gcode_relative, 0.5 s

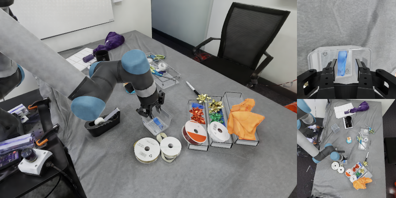R 568 -322 75, 25 2 -97, 97 4 25, 31. Camera 286 -715 599, 40 62 -68, 82 -57 -4

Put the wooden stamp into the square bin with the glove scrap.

G91 G1 X-2.2 Y0.5 Z27.9 A-0.1 B0.2 C0.1 S67.7
